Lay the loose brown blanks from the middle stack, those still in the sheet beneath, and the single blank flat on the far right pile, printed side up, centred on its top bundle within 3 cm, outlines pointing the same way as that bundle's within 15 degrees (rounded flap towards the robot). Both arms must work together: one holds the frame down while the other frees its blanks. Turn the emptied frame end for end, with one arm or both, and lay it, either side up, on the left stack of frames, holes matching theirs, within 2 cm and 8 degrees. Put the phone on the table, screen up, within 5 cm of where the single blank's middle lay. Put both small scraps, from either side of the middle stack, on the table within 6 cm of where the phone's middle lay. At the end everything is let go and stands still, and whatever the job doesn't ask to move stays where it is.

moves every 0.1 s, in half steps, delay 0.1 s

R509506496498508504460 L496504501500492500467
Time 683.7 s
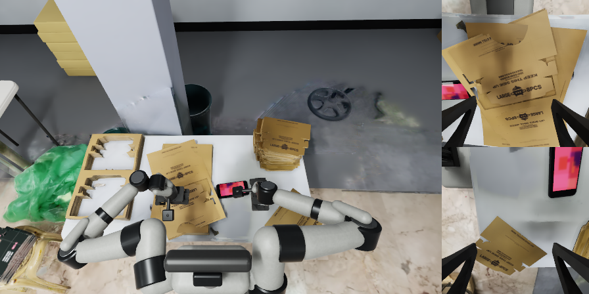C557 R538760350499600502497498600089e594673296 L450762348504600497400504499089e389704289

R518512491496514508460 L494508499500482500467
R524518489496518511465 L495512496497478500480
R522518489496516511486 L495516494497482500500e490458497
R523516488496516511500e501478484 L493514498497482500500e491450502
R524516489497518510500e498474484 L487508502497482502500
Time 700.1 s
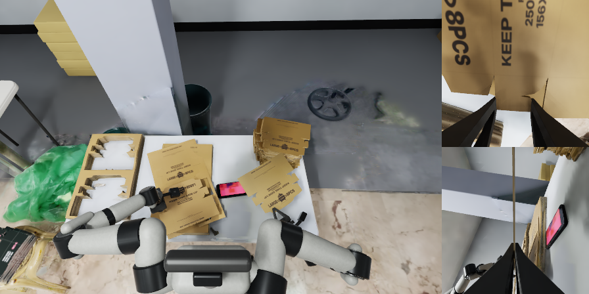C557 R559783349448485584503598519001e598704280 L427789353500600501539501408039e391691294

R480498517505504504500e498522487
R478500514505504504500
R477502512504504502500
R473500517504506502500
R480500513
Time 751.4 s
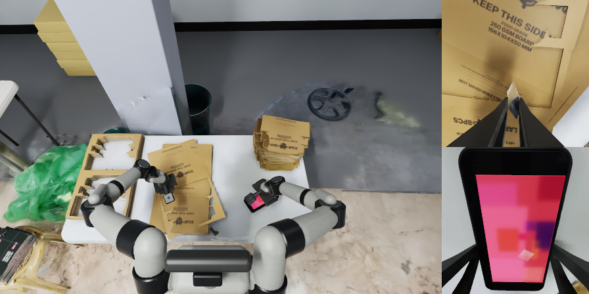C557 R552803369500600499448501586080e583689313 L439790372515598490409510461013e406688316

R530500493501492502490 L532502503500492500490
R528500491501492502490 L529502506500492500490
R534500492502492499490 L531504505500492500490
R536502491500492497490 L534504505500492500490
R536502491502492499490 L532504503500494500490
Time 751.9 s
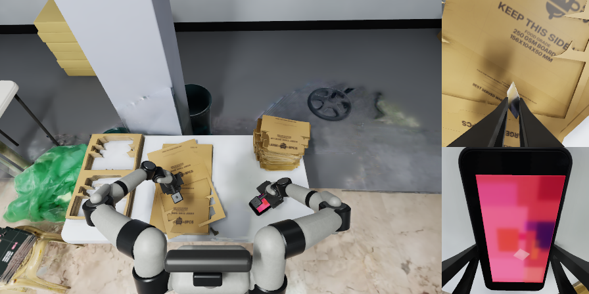C557 R557802366499600499443500582080e585687311 L446791372516598491411510455013e406689316

R533500491502492499490 L531502505500494500490
R534500489502492499490 L531502505500492500490
R533500491502490499490 L532502503502492499490
R533500491500490500490 L532502503502492499490
R534502489500492500490 L532502503500492500490
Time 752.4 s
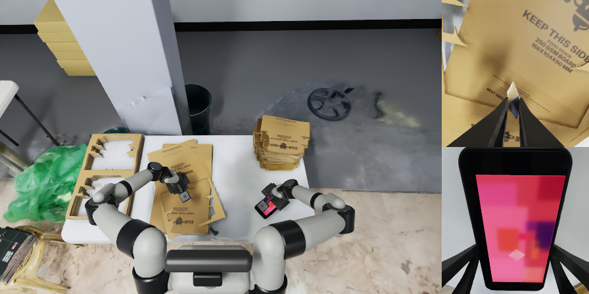C557 R564802363500600499436500577080e587686309 L454791373517598492415511449013e408690317

R533502491502494499490 L531502505500492500490
R534502489502492499490 L532504503500494500490e501516502
R532502486500490500490 L532504503500492500490e501516502
R534500489500492500490 L532506503500492500490
R535502487500492500490 L531504502500492500490
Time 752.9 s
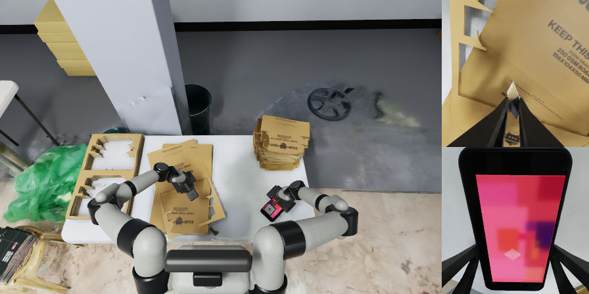C557 R571802360499600499430500572080e588684307 L461791375517598494418511444013e409692318

R533502488502492499490 L533504501500492500490
R532502486499492498490 L533504501500492500490
R532502483499492498490 L531504502500492500490
R533500488500492500490 L533504501500492500490
R535502487500492500490 L533504501499492498490
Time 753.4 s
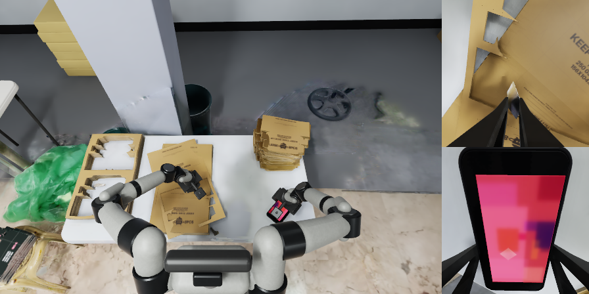C557 R576802358500600499426500567080e589683305 L467791376517598496422511439013e410693320

R535502487500492500490 L532504499499494498490
R532502486500492500490 L531504502500492500490
R531502485500492500490 L534504502500492500490
R532504483499492498490 L536504501499492498490
R533504481499492498490 L534504499497492500490
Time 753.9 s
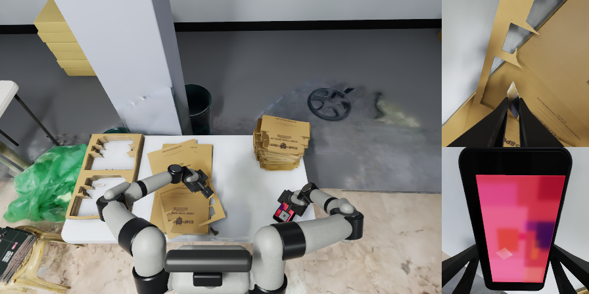C557 R583802355500600500421500561080e590682304 L475791377518598497426511433013e413695322

R531504482500492500490 L530504500498492501490
R530506480498492501490 L534502502500494500490
R531506482497494500490 L534502502500492500490
R530506483497494500490 L534504499499492498490e510522503
R528506484499492498490 L534504499499492498490e510524503
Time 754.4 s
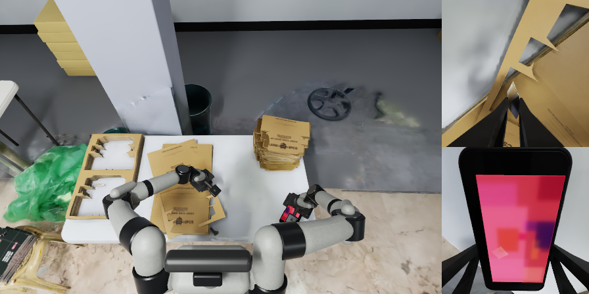C557 R589802352500600500417500555080e591682303 L483791377518598497431510428013e416698324

R528506484500494500490 L531506502500492500490
R523508488498496501490 L529502506503492500490
R520512487 L532500506503494500490
R514516489499496498490 L534502505502494499490
R508516497 L532502506500492500490
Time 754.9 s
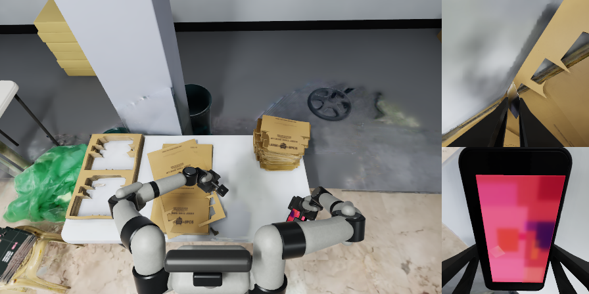C557 R595804349501600499414501551080e591683302 L490792377519598497436510424013e419701325

R509514498 L528502507501492502490
R506516501 L529502509501492502490
R502518503 L528504507501490502490
R499518506 L526506508500490500490
R499520506 L528506507500492500490
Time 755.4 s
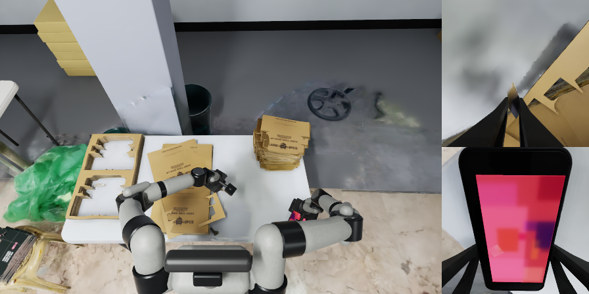C557 R596807348501600499414501550080e591686303 L498791377519598499440510420013e424704327

R501518504 L523506508501492502490
R502516506 L525506507501492502490
R501516504 L525510507501490502490
R502516506 L525512507501490502490
R501514504 L523510508501492502490
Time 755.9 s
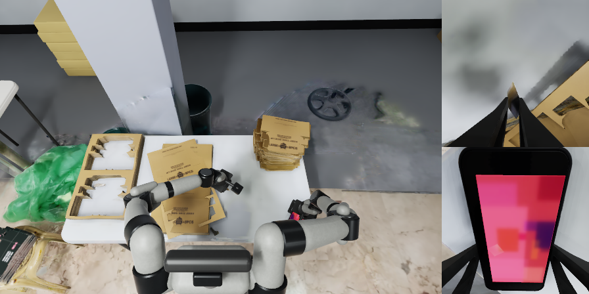C557 R596811347501600499414501550080e590688304 L504792378519598499445510417013e429707328

R501508504501498502514 L520514510503494500490
R502504503501498502511 L517520510503492500490
R504502505500500500509 L517526510503492500490
R501504502 L517520510503494500490
L511520512
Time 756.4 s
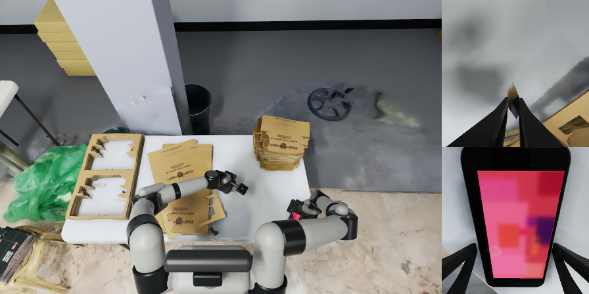C557 R596812348501600500413501550089e590690305 L510796378518598499449509414013e434711329

L504526512
L500532510
R500502497 L504532505
R500490500 L506528508e511526492
R500476500 L503530508e511526492
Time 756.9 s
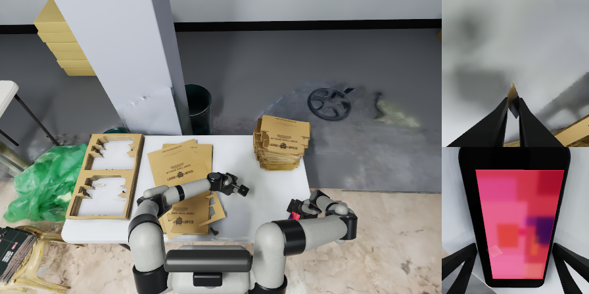C557 R596812348500600499413501550089e589690305 L511803379518598500451509413013e438714329

R500468500 L500534503
R503472500 L500528503
R504476492 L504520505
R500474490 L503516508
R501468494 L502518509
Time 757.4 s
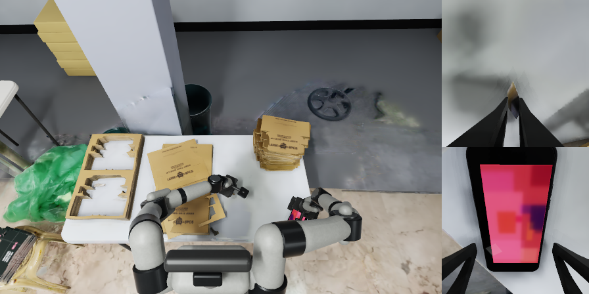C557 R596806349500600500413500550089e591686303 L511809379518598500451509413013e440718327

R503472498 L500516507
R502474493 L500510507502498499515
R500474490 L500504507503498498515
R500470493 L500502507504498499513
R502474496 L499502506
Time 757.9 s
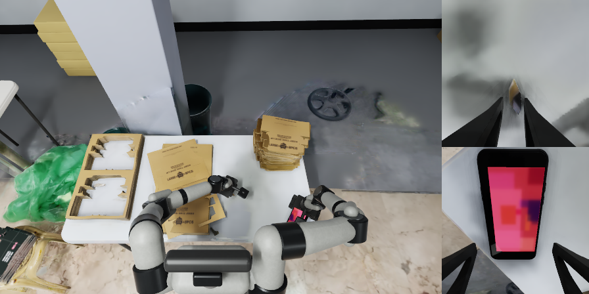C557 R596800350500600500413500550089e592681301 L511811379519598500451509413025e441719327

R501486494 L498502507
R498498491 L496502508
R497500490 L498490504
R498500491 L498478501
R498500491 L498470501
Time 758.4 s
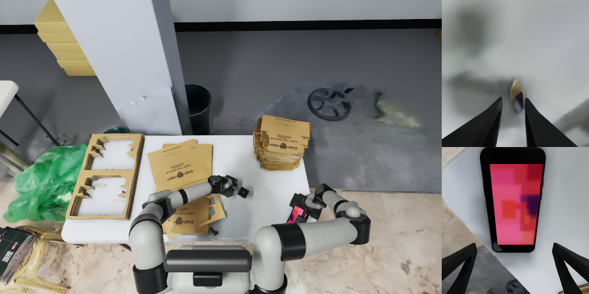C557 R596797350500600501413500550089e592679300 L512810379519598501452511413027e441719327

R498500491 L494472502
R498500494 L492484499
L495486496
L495482494
L496478495
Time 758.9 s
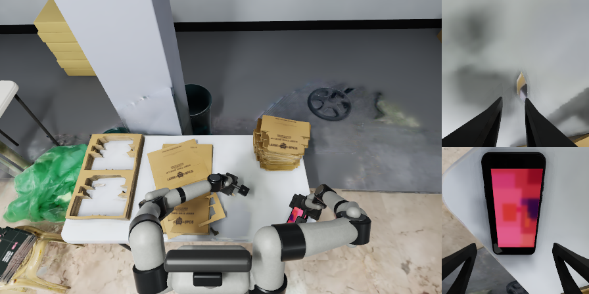C557 R596797349500600500413500550089e592679300 L512805380519598503452512413027e439717328

L496480498
L495486496
L494486495
L495488494
L495490496
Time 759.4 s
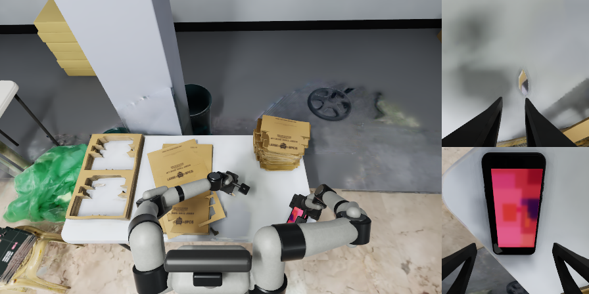C557 R596797349500600500413500550089e592679300 L512800380519598503452512413027e437715328

L495490496
L496490495
L496490495
L495490494
L496490495
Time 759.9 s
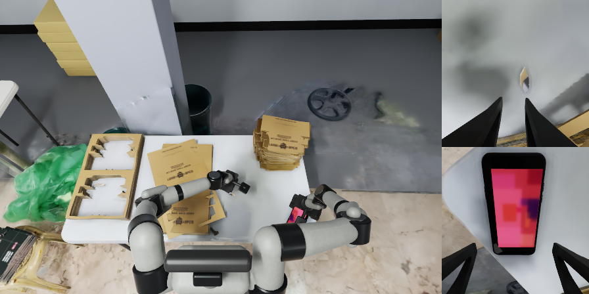C557 R596797349500600500413500550089e592679300 L512798381519598503452513413027e436714328

L495492496
L496490495
L496490495
L496490495
L494490495
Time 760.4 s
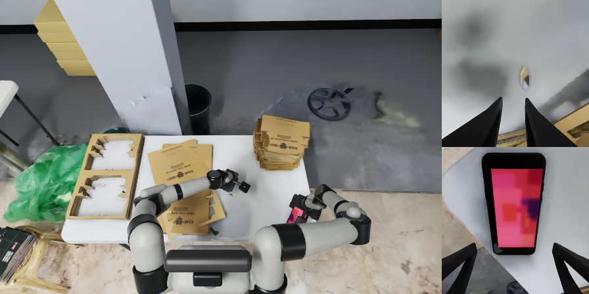C557 R596797349500600500413500550089e592679300 L512795381519598503452513413027e435713329

L494490495
L496494495
L496500495
L496500495
L498500494
L498500494
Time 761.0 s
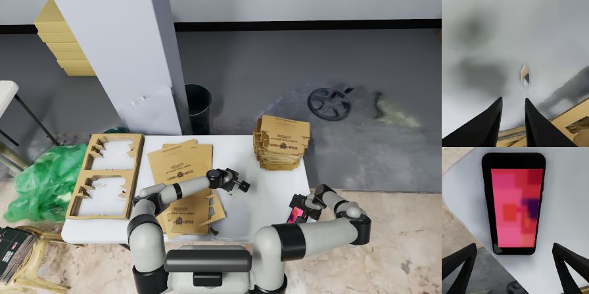C557 R596797349500600500413500550089e592679300 L512794381519598503452512413027e435712329

L498500497
hold
hold
R491500504501498502460 L493498500498494497508
R479498508503494500460 L484496502495488494509
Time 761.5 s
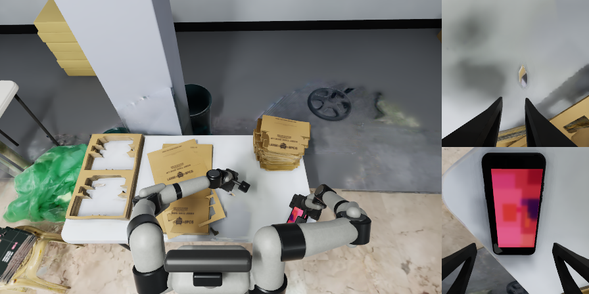C557 R595797349500600500413500550082e592679300 L511794380519598502452511413028e434712329

R470498513503492500460 L478496504495486494505
R471498514502492499478 L479496506495486494500
R476498515502494499494 L485498504496486491500
R469500515503492500500 L485496506497486492500
R466500515503492500500 L480496507497484492500
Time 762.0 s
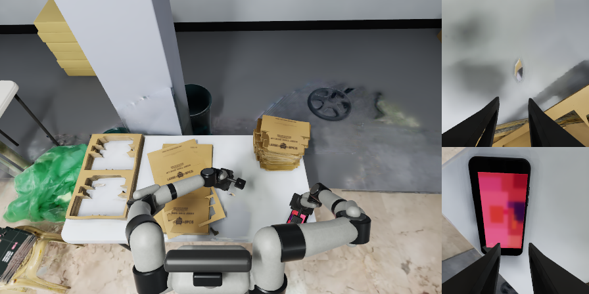C557 R590797351500600500411499546032e592678300 L507792380524597499462508408034e430712327

R468500514502492499500 L482496506497484492500
R469500515502492499500 L483496508498484491500
R469498515503492500500 L484498505498486491500
R469498515504492499500 L482496506497486492500
R471500514504492499500 L480496507497484492500
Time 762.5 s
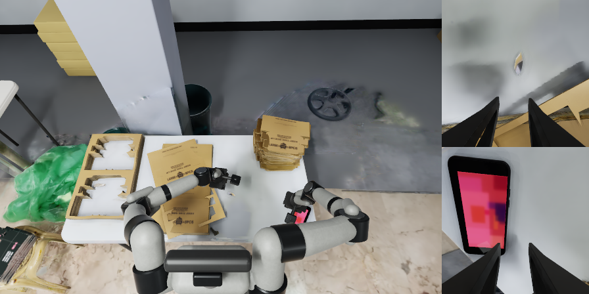C557 R583796353500600502409499541032e591678302 L502791380530595498474506404034e425713325

R469500515503492500500 L482496509497484492500
R469500515502490499500 L482498506497486492500
R469498515502490499500 L482498506497486492500
R466498515503492500500 L482496506497484492500
R468498517503492500500 L482496509497484492500
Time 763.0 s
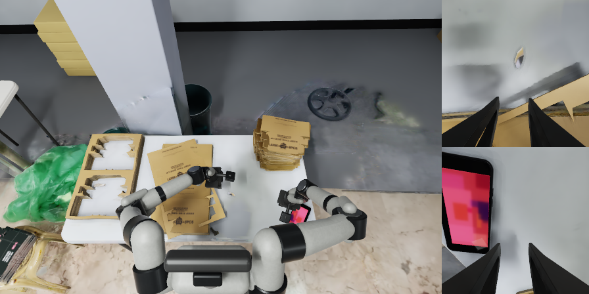C557 R576796356500600503407499535032e590678303 L498789381536593497486503401034e421714322

R468500517503492500500 L480496507497484492500
R468498517504492499500 L480496507497484492500
R469498518504492499500 L480498507498486494500
R469498518503492500500 L480498507498486494500
R469498515502492499500 L482498506497484492500
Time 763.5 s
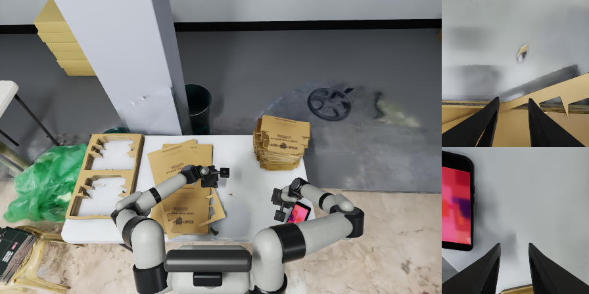C557 R569795358500600504405498531032e589679305 L494788382542591498498499400034e417715319

R466498518503492500500 L480496507497484492500
R464496519503490500500 L479498506497484492500
R468498517504492499500 L480498507498484494500
R466496518504492499500 L479498506498484494500
R467496519503492500500 L480498507497486492500
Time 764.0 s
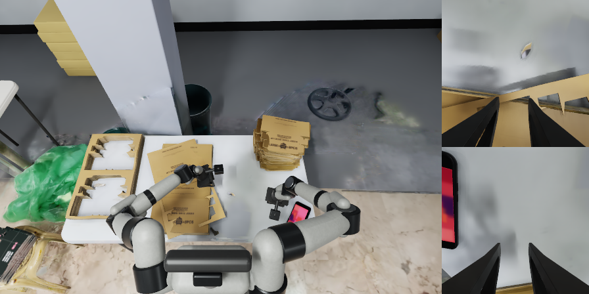C557 R563795360500600505403499526032e588680307 L490786383548588500509495401034e414716316

R467496519503492500500 L478498507497484492500
R467494522506492501500 L478498507498484494500
R467494522506492501500 L481498504496486495500
R467494522504492499500 L481498504498486494500
R465494523504492499500 L480498507498484494500e490516480
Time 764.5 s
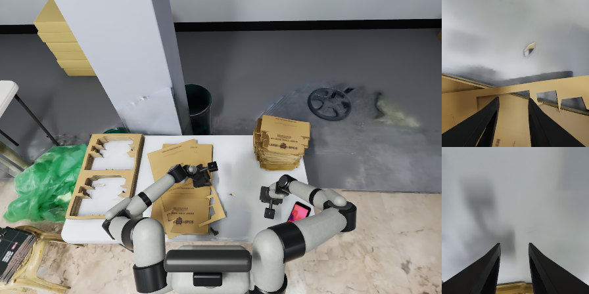C557 R556795362500600506402499520032e586681310 L485785383554584502521489403034e411717313

R463494525504492502500 L478500504497484492500
R464494522504492502500 L478502501494484492500
R468494521504492499500 L478502501495486494500
R470496520504492499500 L478500507498486494500
R466494521504492502500 L479498506500484493500
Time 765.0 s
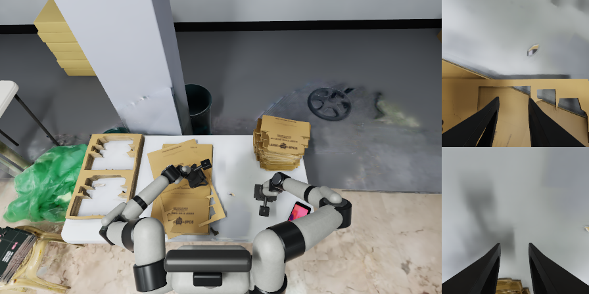C557 R549795365500600507401499514032e584683312 L480784384559580505532483407034e408720309

R464494522504492502500 L478500504498484494500
R466494521504492499500 L477502502495484494500
R469496518503492500500 L478500504497484492500
R467494519503492500500 L478500504498486494500
R466494521503492500500 L478502501498486494500
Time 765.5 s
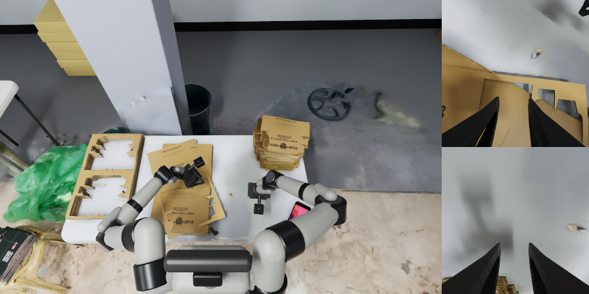C557 R542794368499600509400498509032e582684315 L476782384564576510541477412034e406721305

R470496520504492499500 L475502503497484492500
R471496521504492499500 L474502502497484492500
R473496520504494499500 L476504501496484495500
R471494521503494500500 L477502499498486494500
R473496520503492500500 L477500502497486492500
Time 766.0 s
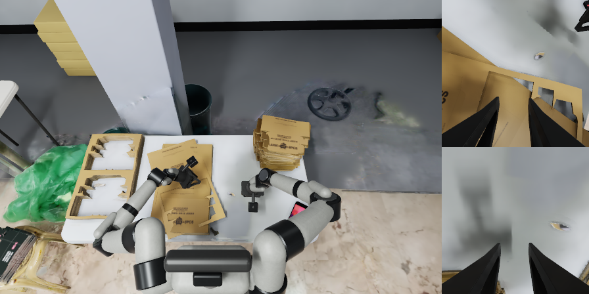C557 R534793371498599510400498503032e579685318 L471781384568572515549471418034e404723301

R471496521504492499500 L475502503497484492500
R470496520504494499500 L477502502500484493500
R470496520503494500500 L478502501500486493500
R473496520503494500500 L478504501498486494500
R473498517503492500500 L476500505500486493500
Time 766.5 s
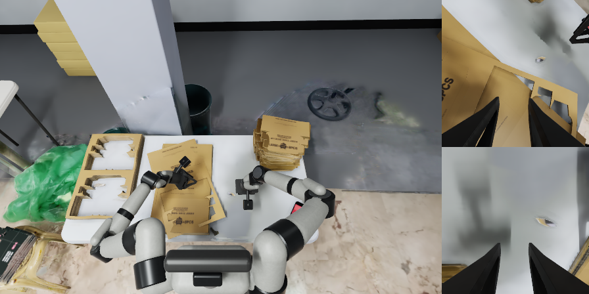C557 R527793374497599512400498497032e576687321 L466781384571567521556464425034e402725296

R470498517503492500500 L477500502500486493500
R468496521503494500500 L476502501498484491500
R469496518503494500500 L478502501498486491500
R470498517503492500500 L477502502500486493500
R472498516502492499500 L477502502500484493500
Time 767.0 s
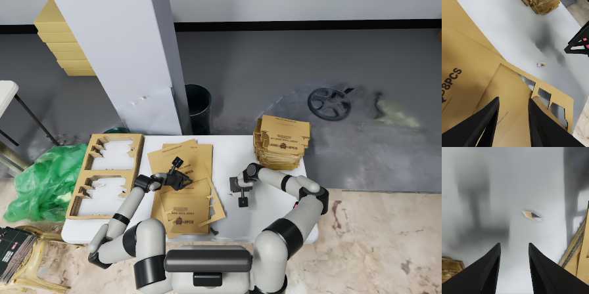C557 R521792377497599513400498491032e572688324 L461780384574561527560457432034e401726291

R469498518503494500500 L477502502500484493500
R468498517503494500500 L477502499498486494500
R469498515503494500500 L477502502498486494500
R471498514503494500500 L477502502500486493500
R469498515503494500500 L476504501500486493500
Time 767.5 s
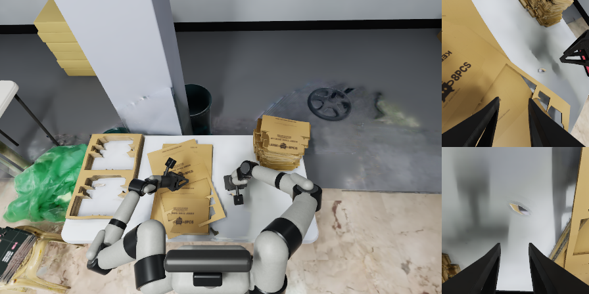C557 R514791380496599515401498486032e568690327 L457779384575556534564451440034e400728287

R469500515502492499500 L474504499500486493500
R469500515502492499500 L476502501500484493500
R469498515503494500500 L476502501500484493500
R469498515503494500500 L477504499498486491500
R469500515503494500500 L476504501498486491500
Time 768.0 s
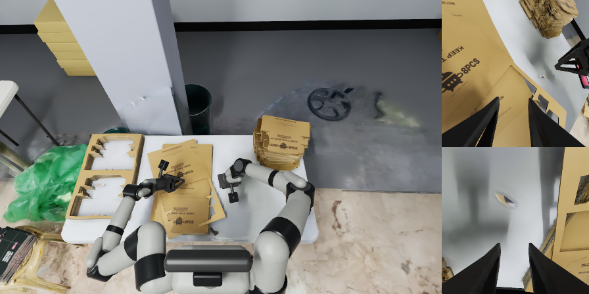C557 R507791382496599516402499480032e563691329 L452779383576550542565445448034e400730282

R466500515503494500500 L473504500500484493500
R467498512501494502500 L473504500500484493500
R470498513501494502500 L476506498498484491500
R469498515503494500500 L476504501500484493500
R468500514503492500500e468502511 L476504501501484492500
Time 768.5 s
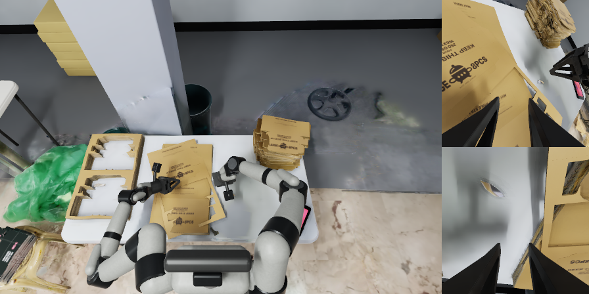C557 R501790385495598517403500475032e558693332 L446778382575545549566439456034e401732277

R465498513501492502500 L477502499500484490500
R466496515501492502500 L474504499500484490500
R470496513501494502500 L476504501498486491500
R467498512501494502500 L472504499500484490500
R464498515501494502500 L466506498499480488500
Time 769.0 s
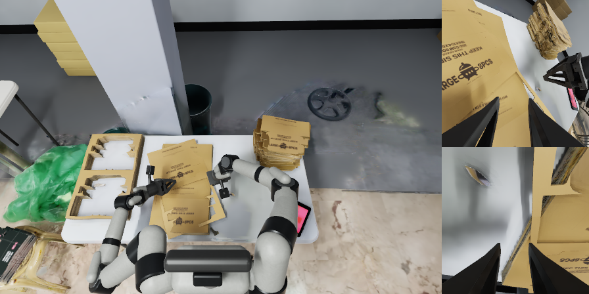C557 R495791387495598518405500470032e552694334 L442778382574539555564433462034e402735272

R464500515501492502500 L465510496498478487500
R467502509501494502500 L468512497497480490500
R470508507501496502500 L463510497499480488500
R473514507501496502500 L460508497499478488500
R476516508500496503500 L461510494498478487500
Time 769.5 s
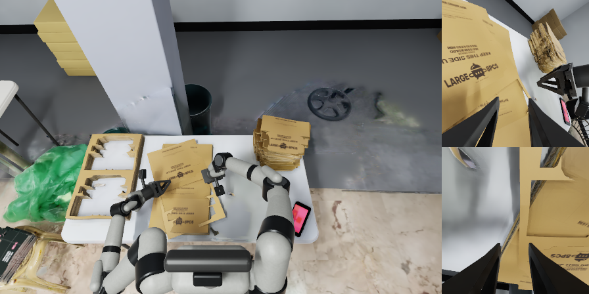C557 R488791391495598520406502465032e545695335 L435777381569530566560425471034e406738267

R478514504 L466510495499482488500
R484518502 L465510496499480488500
R490524500 L462508496498478487500
R494528499 L459510495498478487500
R493524500 L464512495497480490500
